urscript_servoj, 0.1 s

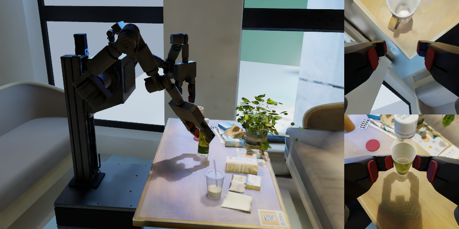R joints 39 82 104 106 98 10 -143, 523 -134 120, 41 42 -81, 71 -70 -1, 39. L joints -148 -62 125 -113 -73 132 -21, 383 423 137, 1 -2 -100, -71 -70 1, 106. Camera 517 -1776 850, -10 93 -34, 99 10 0
servoj([0.6784, 1.4384, 1.8180, 1.8464, 1.7176, 0.1718, -2.4913]) # right
rq_move(161) # right
servoj([-2.5853, -1.0764, 2.1810, -1.9745, -1.2723, 2.3108, -0.3746]) # left
rq_move(0) # left

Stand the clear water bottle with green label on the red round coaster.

servoj([0.6682, 1.4183, 1.9523, 1.8220, 1.6519, 0.0409, -2.4214]) # right
rq_move(166) # right
